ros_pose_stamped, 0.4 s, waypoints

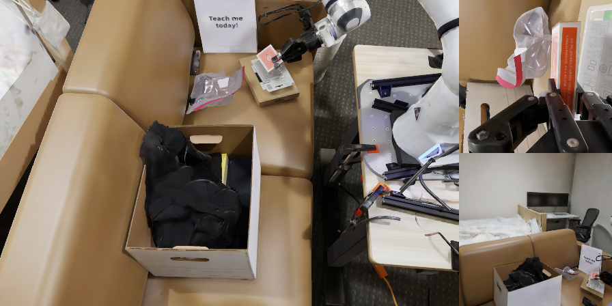R 357 -417 151, 83 33 -44, -38 -24 -89, 18. Camera 478 507 1198, 2 -46 -89, -100 -5 0
pose: {position: {x: 0.3571, y: -0.4165, z: 0.1512}, orientation: {x: -0.722, y: 0.449, z: -0.315, w: 0.422}}
gripper: {position: 0.0183}

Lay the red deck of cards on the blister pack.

pose: {position: {x: 0.3634, y: -0.4254, z: 0.1389}, orientation: {x: -0.699, y: 0.488, z: -0.309, w: 0.422}}
gripper: {position: 0.0000}
